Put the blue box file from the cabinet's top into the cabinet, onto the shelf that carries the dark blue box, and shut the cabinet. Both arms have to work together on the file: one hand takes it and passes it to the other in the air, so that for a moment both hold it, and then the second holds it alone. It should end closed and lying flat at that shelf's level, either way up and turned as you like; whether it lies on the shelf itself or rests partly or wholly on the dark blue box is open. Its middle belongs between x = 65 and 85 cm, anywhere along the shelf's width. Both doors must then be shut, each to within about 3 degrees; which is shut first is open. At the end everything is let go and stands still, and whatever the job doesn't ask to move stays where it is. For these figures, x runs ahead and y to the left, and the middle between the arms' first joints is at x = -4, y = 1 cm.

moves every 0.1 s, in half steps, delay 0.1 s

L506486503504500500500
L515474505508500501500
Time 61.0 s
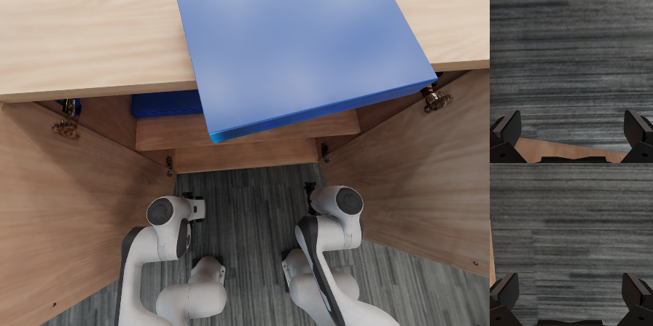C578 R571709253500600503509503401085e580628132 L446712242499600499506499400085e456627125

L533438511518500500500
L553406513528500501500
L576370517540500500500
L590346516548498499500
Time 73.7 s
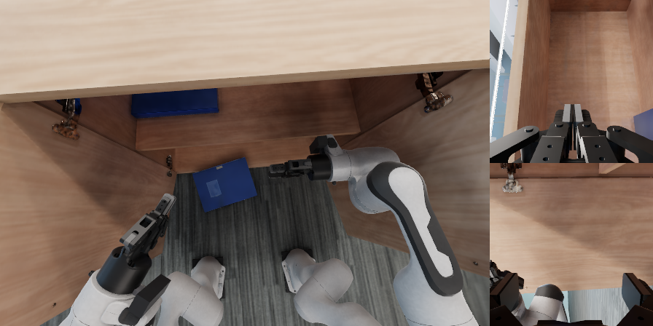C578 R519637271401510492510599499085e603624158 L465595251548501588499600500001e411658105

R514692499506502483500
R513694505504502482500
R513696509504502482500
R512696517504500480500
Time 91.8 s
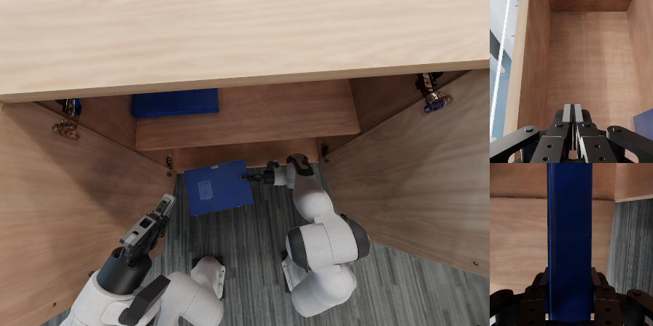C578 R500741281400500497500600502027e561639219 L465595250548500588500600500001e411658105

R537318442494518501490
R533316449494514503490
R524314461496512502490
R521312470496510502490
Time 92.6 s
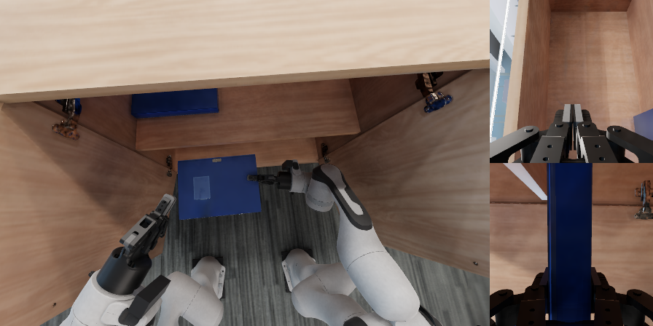C578 R508688274400500507500600501027e585620173 L465595250548500588500600500001e412658104

R510326503498506498490 L520522496500482498499
R512332521 L528534495500472500499
R513346549 L538546494500460500540
R511358571496504498490 L542556494498452500540
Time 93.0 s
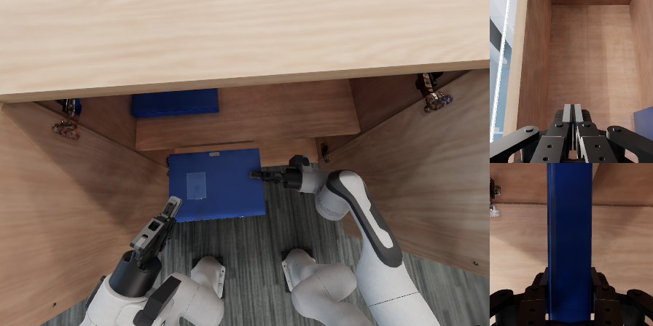C578 R509662274400499509499600502027e591621158 L469597249541499591500600501001e419657101

R508368586496504498490 L542560494498448500540
R503374592496504496490 L537560492498448500540
R500374586496504496490 L535556491500448498540
R497372579496502496490 L535554483502450498540
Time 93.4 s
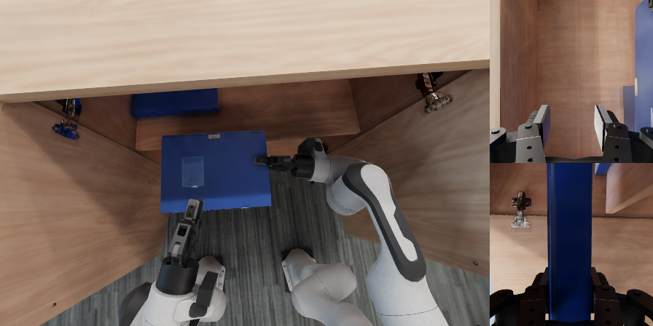C578 R512640282401498510499600502027e591621159 L478606249517501598499600499044e446657092

R494378565 L529546471502454498534
R493382551 L525542463504456498522
R492408539 L514532460502466496510
R491432529 L506524459502474496500
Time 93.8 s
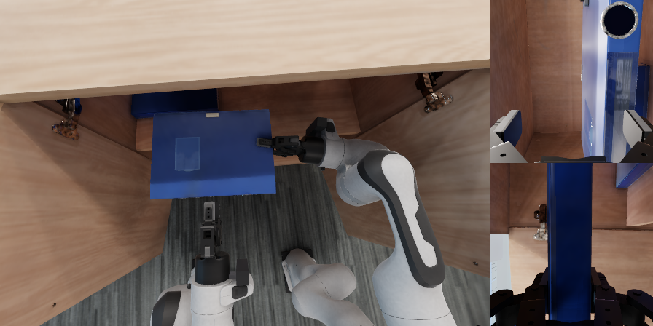C578 R512622290401499512499600502027e589620163 L485613250495501600498600499084e474664090

R492464523 L499514464502484496500
R492486519 L493508469502492496500
R492496517 L494504474
R493498515 L494504478
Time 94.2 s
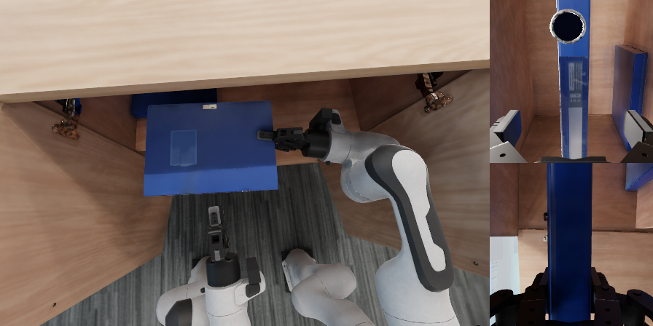C578 R512616291401499511500600502027e588620165 L486615248486499599498600500085e483672090

R493496515 L494504480
R495494513 L496502480
R497494510 L496502480
R499496506 L498500484
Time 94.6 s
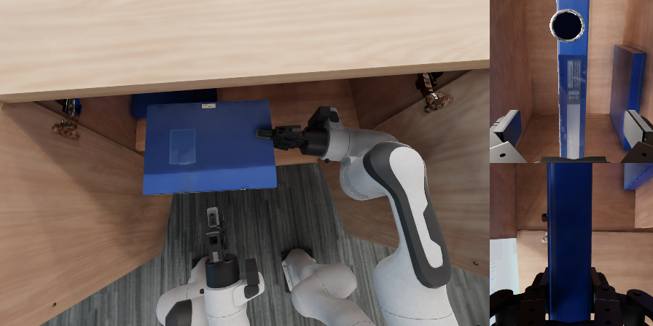C578 R511616292401500511500600500027e587620166 L485615247486500599500600500085e483673089

L499502490
L500502496
R502498498
R502498496 L502502504
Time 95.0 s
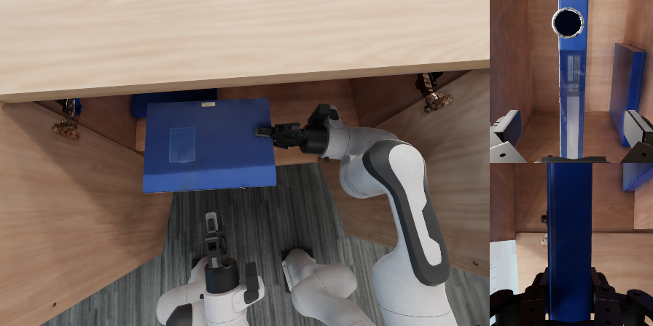C578 R511616293401501511501600500027e586620167 L485615245485499599501600501085e483676088

R500498496 L502500504
R500498496 L504500504
R500498496 L504500504
R500498496 L504500504
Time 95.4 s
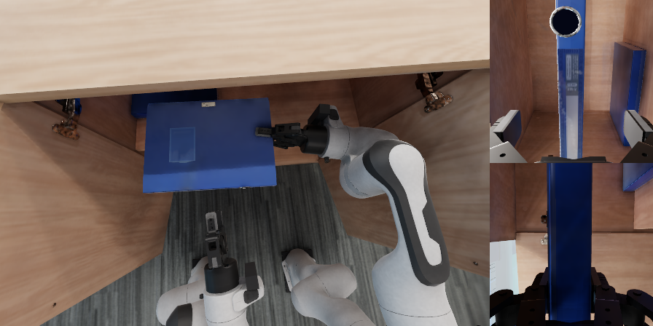C578 R511616293401501511501600500027e586620167 L484616245485499599500600501085e483676088

R500498496 L502500504
R500498496 L502500504
R500498496 L502500504
R500498496 L502500504
R502498498 L502500504
R502498498 L502500504
L502500504
L500500504
L500498504
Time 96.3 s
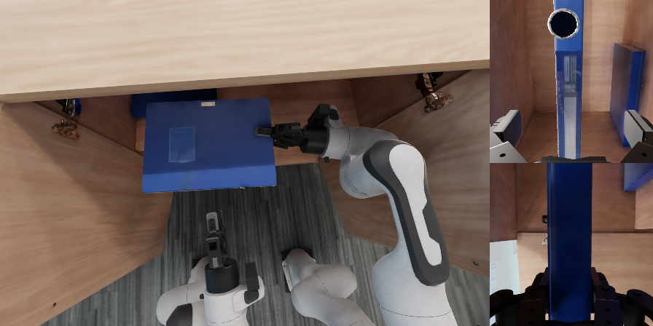C578 R511615293401500511500600500027e586620167 L485616245485499599500600501085e483676088

L500498504
L500496502
L500496500
L502494500
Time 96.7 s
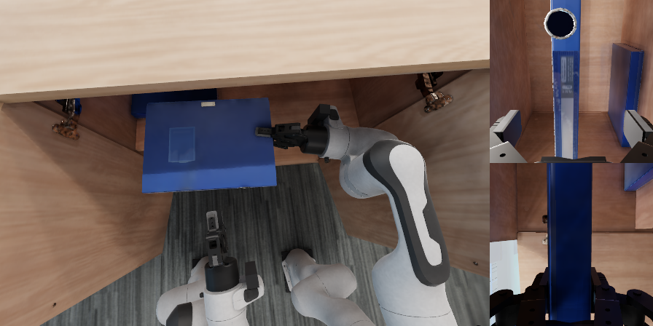C578 R511615293401500511500600500027e586620167 L485616245485500599500600500085e483675088

L502494500
L500494500
L500494500
L500496500
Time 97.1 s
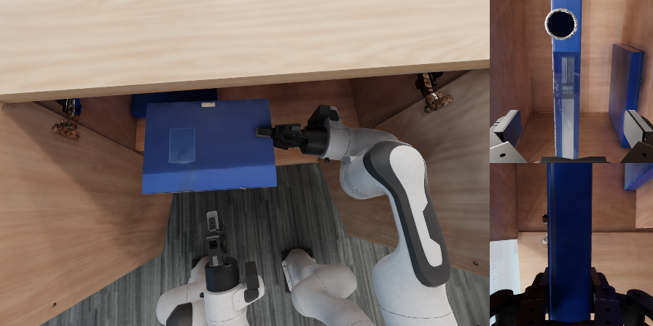C578 R511615293401500511500600500027e586620167 L485616245485500599500600500085e483675088

hold
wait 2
L499498510
L498498518
L494498541
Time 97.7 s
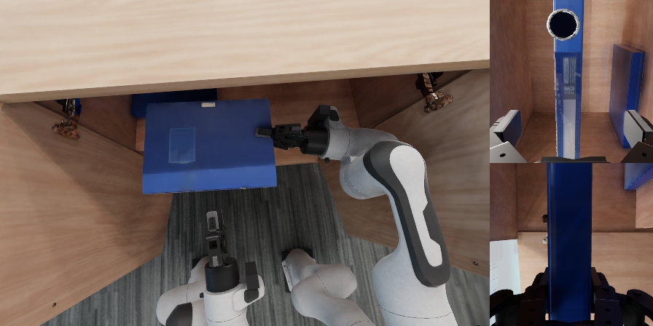C578 R511615293401500511500600500027e586620167 L485616245486500599500600500085e483674089

L490496561
L486494586
L484492606
L486492604
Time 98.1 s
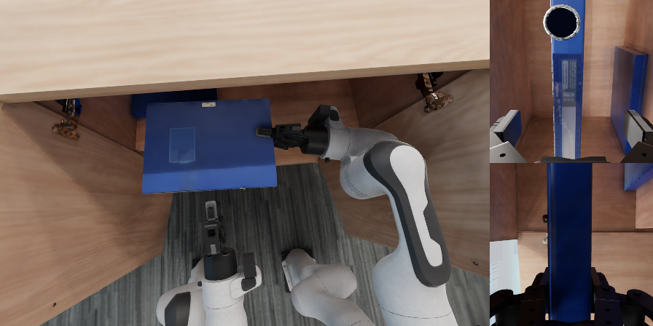C578 R512615293401500511500600500027e586620167 L484616252487499599500600501085e484667092

L491492597
L497492571
L502492546
L506492522
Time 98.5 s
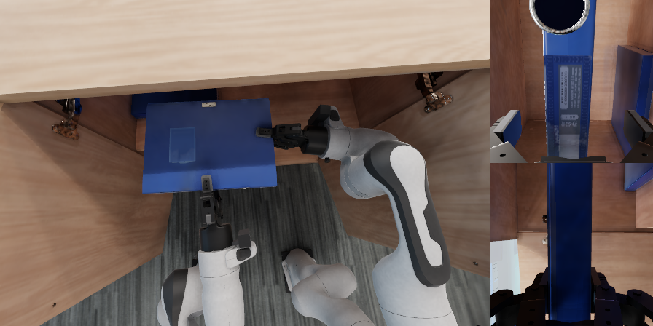C578 R512615293401500511500600500027e586620167 L481615266486501599501600500085e487654102

L507492507
L506494499
L504496498
L504498500502498504460
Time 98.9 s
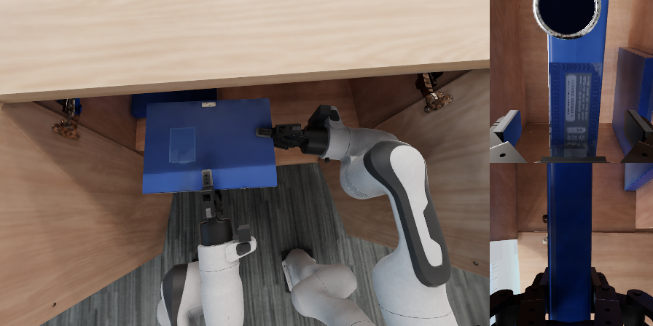C578 R512615293401500511500600500027e586620167 L482615268487501599502600499085e487652104

L504498500502498504460
L502498500500498504460
L500500500500498502460
L498498498500498502460
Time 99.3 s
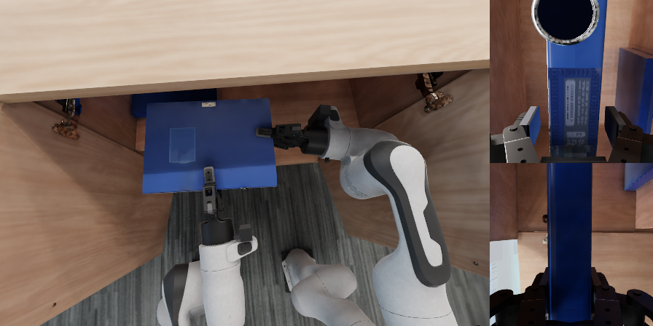C578 R512615293401500511500600500027e586620167 L482615268487500599501600500049e488652105

L498498498500498502460
L500500496500498502464
L500500496500498500473
L500500496500500500473
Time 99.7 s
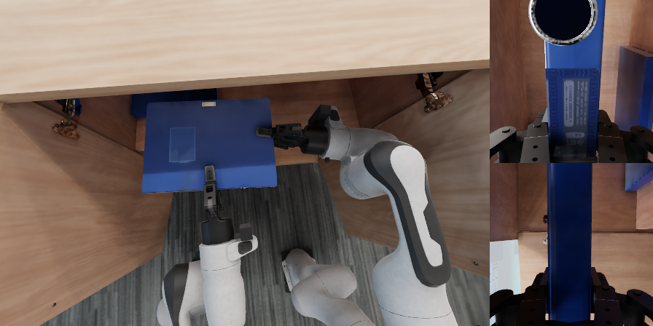C578 R512615293401500511500600500027e586620167 L482615268486500599500600500027e489652105

L500500496500500500473
L500500496
L500500496
L500500496
L500500496
L500500496
L500500496
L500500496
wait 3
R500502500500500500540
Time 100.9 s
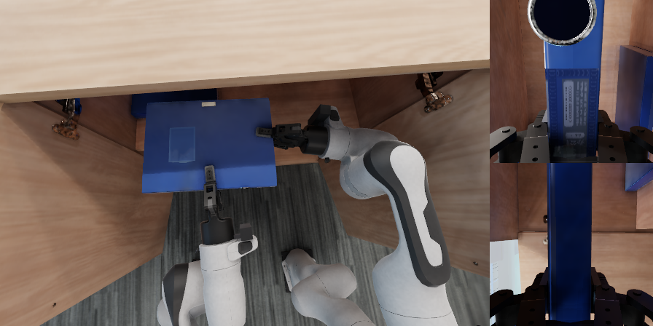C578 R512615293401500511500600500027e586620167 L482615268486500599499600500027e489652105

R500502500500500500540
R500502500500500500540
R502502500500500500540
R510502501500500500539
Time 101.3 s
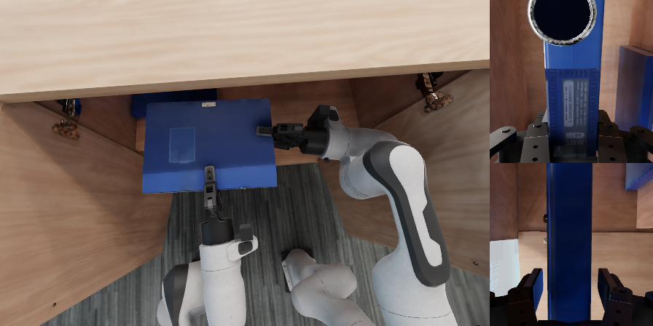C578 R511615293401500511500600500052e586620167 L482615268486500599499600500027e489652105

R518502500500500500527
R544502496500502498515
R565502490
R595500465503508494500
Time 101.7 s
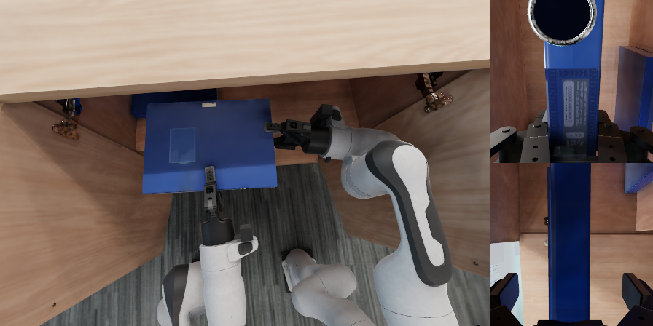C578 R514615294401499512499600500085e587620166 L482615268486500599500600500027e488652104

R619504440507516489500
R631506399512530481500
R634508365516544474500
R629510337519556470500 L513508509
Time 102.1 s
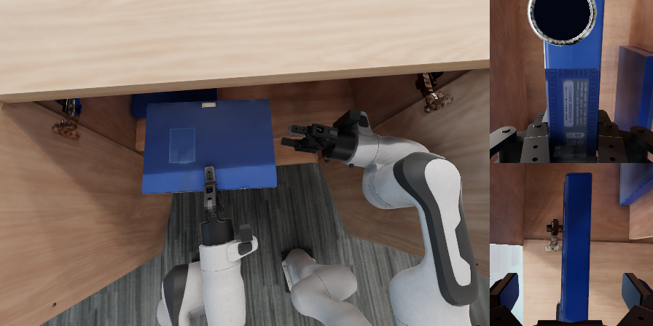C578 R530613290402501522502600504085e590622156 L482615268486500599500600500027e488652104

R619514320519562466500 L524518518
R615520312519566464500 L548538536500502500490
R613526318519568464500 L567556554
R618534330517566464500 L583568574502504500490
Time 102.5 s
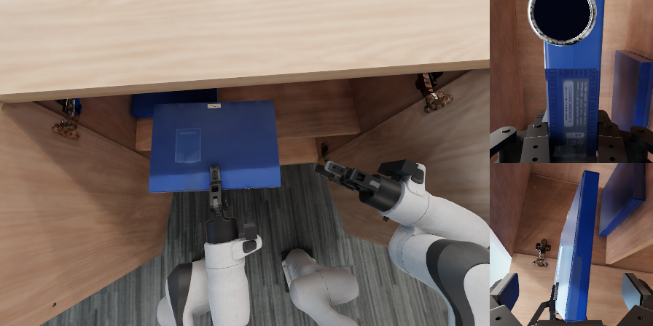C578 R549610268414509549518597513085e589635123 L486618269487502599500600498027e490653105

R621540342515562464500 L591576588504504500490
R627546355511550465500 L592578600504506498490
R632550365507540465500 L592578604504508496490
R636554370501528466460 L592572606502510496490
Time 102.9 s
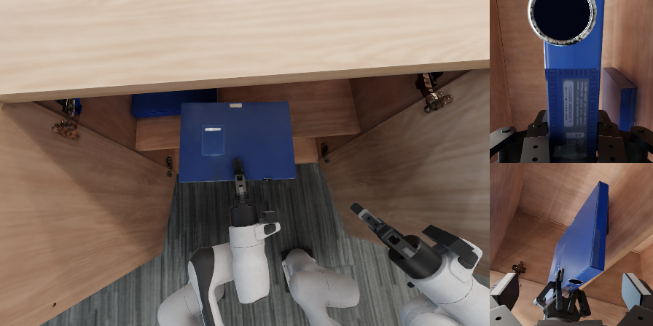C578 R568612245433515573538591516085e576658100 L500632277488501599497600499027e500654112

R641556376499520466460 L594568605501512494490
R643554380497516466460 L592568604501512492490
R643548380496514462460 L590568604501512492490
R643542378496512460460e477524494 L577564595501512492490
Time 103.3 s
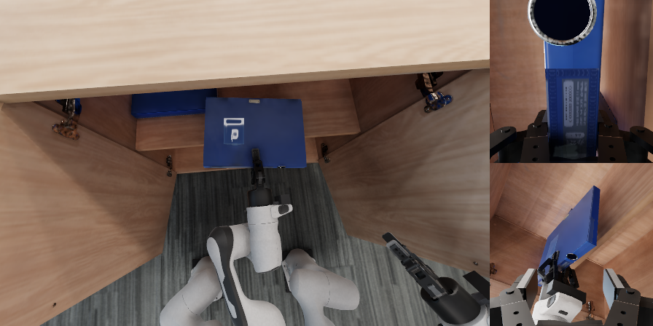C578 R590618226443522579552584514049e571671093 L513646289491501600496600499027e511656124

R645538376496514460460e478512498 L568560586503512492490
R647538375496514458469 L547548568503510490490
R649538375494516458484 L531540553503508490490
R647538381494514462500 L518530540503506490490
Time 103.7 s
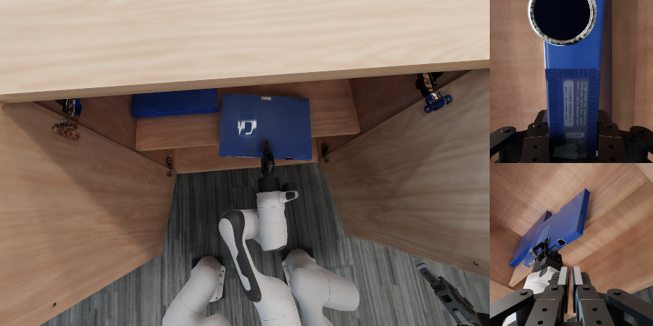C578 R612623209451529582566574513003e571676092 L522658300495501600496600498027e519659135

R648538389495512468500e516484504 L511526531503504492490
R651542421494502482500e553470507 L508516525503504492490
R656544453494492497500 L506514522503502494490
R663548500493480515499 L506510520
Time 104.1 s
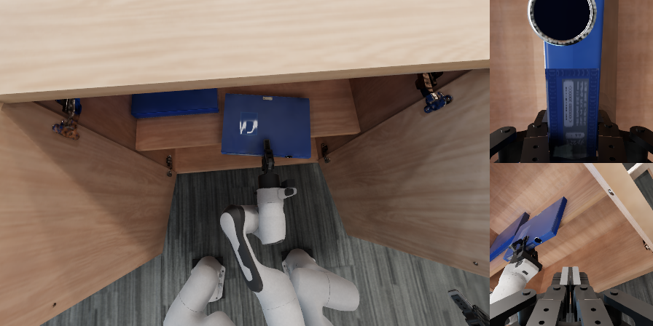C578 R633629193457531585574566513001e576677091 L523663302496501600498600499027e521661139

R668550536493470527499 L506508518
R643550571487468533499 L506504516
R617546589485468534499 L505502514
R561540611479472532499 L505502514502502500540
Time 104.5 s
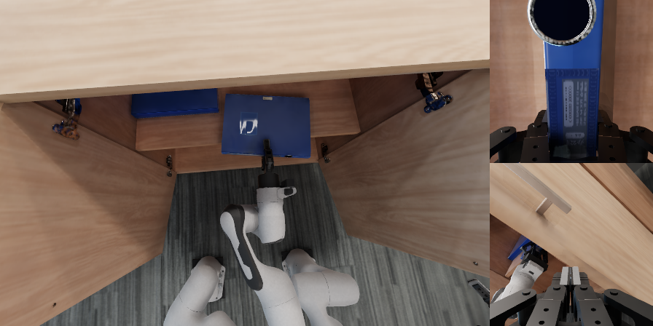C578 R655637200441521578559577524001e598673095 L523664303496501600499600499027e522661140

R516532621475478531499 L505500512502502500540
R476526631469482531499e570454560 L505498510500502500540
R459524641467486531499e556452559 L503506506498500500540
R455524639469488529499 L502506502498500500538e500500500
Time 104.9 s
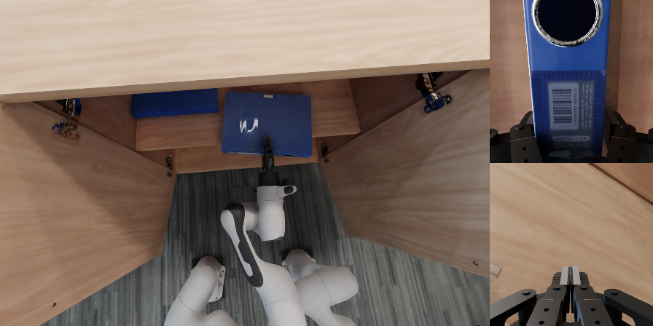C578 R658644221426515566541588526001e618670106 L524663304497499600500600501053e522661142

R456528633471490529499 L500498498498500500526
R469524599476494522499 L498492496500500500513
R482518568479498516499 L498492496
R495506529485502509499 L498494496
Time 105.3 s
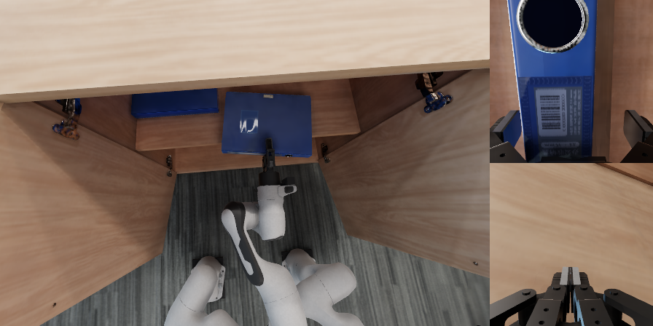C578 R651648242419511558526595519001e628666115 L524664305497500600499600500084e523661142

R504498502488504505499 L498496496
R509494489492506503499
R509494487492506501499 L502502496
R509494487492506501499 L502504496
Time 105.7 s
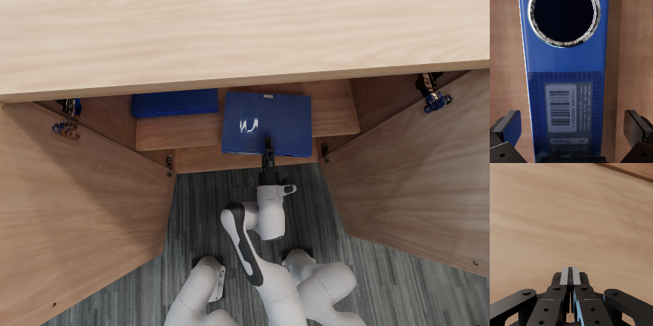C578 R650649246418510556523596517001e630665117 L524663305497499600499600501084e523661142

R509494487492506501499 L500506498
R509494487494506499499 L498506498
R505496491496504498499 L496506498
R500496496 L496506498
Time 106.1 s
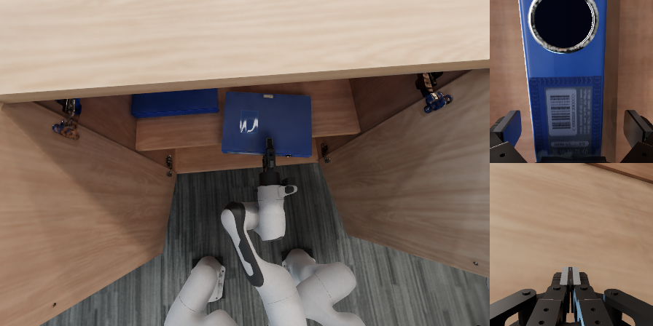C578 R651649244419510558522596514001e628664116 L524663305497499600498600501084e522661142

R496498500 L496504498
R494500503 L496504498
R496500500
hold
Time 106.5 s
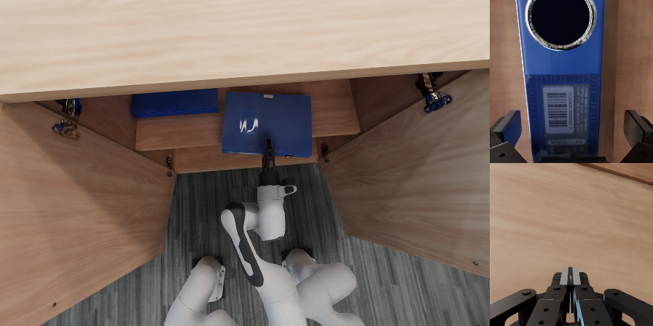C578 R651649244420512559524596512001e627663116 L524664305497500600499600500084e522661142

hold
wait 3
L501498490
L500498480498500498500
L497496452494502499500
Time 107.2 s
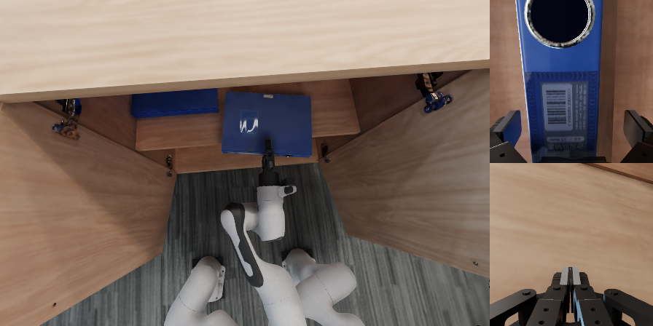C578 R651649244420513558524596512001e627662116 L524664304497500600500600500084e522661140

L495494426492504499500
L492490416484506500500
L490488417476508500500
L490480443464510501500
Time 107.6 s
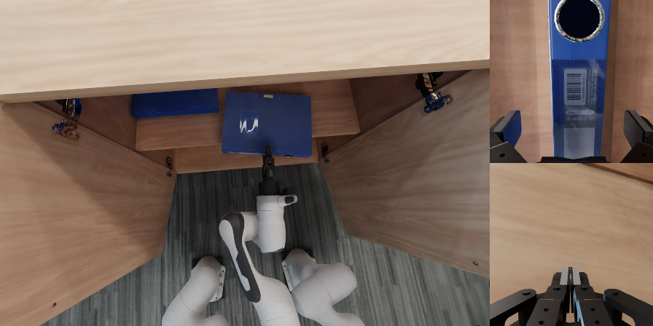C578 R651649244420513558524596512001e627662116 L523661294498503600501600497084e516658131

L491474469456512504500
L496472498452514503500
L502470520452516503500
L514472545460516502500
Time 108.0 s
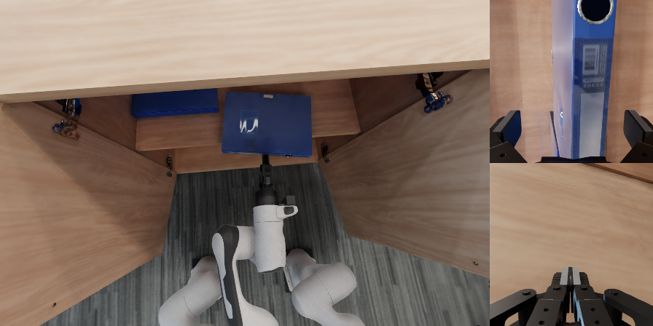C578 R651649244420512558523596513001e627663116 L520656286499521598500598479084e500646121

L524472562468514501500
L528478582480510502500
L531480595490508501500
L528480606
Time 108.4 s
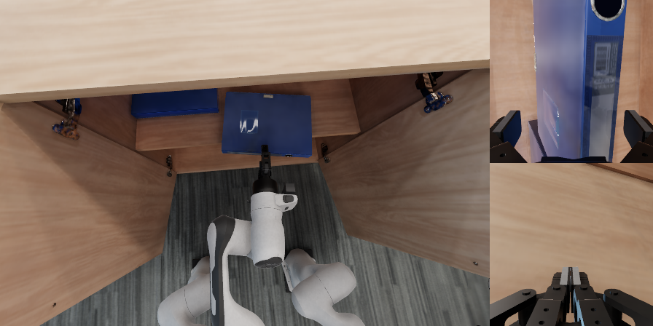C578 R651648244419511558523596513001e628663116 L520655292503537593500593463084e490635129

L527480610500502502500
L527476612
L529474612504502502500
L529472610504500500500
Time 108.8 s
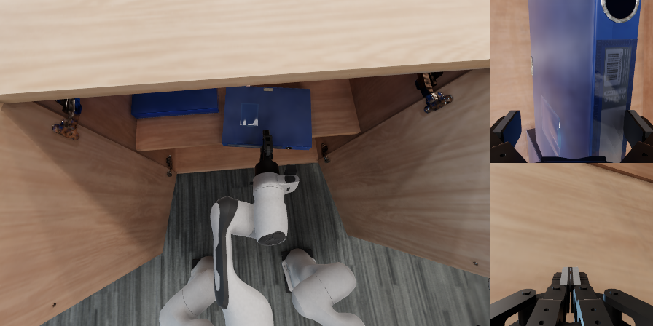C578 R651648244419511558523596514001e628663116 L521656306501539592498592461084e493632142

L528470608
L527470598504502496500
L526472588504502496500
L500500500500500500500
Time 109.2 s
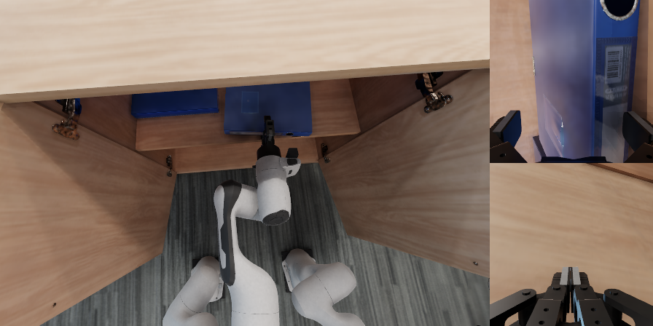C578 R651648244419511558523596514001e628663116 L522656317499539592497592461084e496632152

L500500500
L496500484
L498500484
L501500488
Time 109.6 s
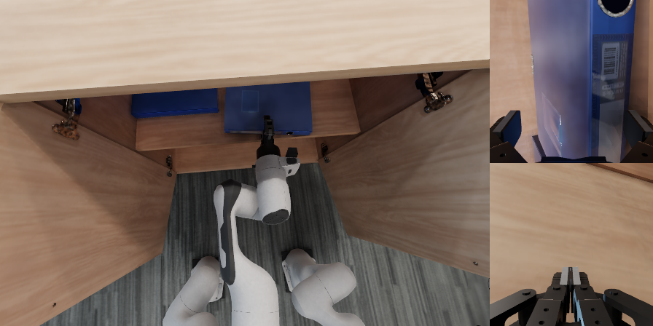C578 R651648244419511558523596514001e628663116 L522656317499539592497592461084e496632152

L503500494
L504500496
L504500498
L504500498
L504498498
L504494498498500500500
L504488496496500498500
L504482496494500497500
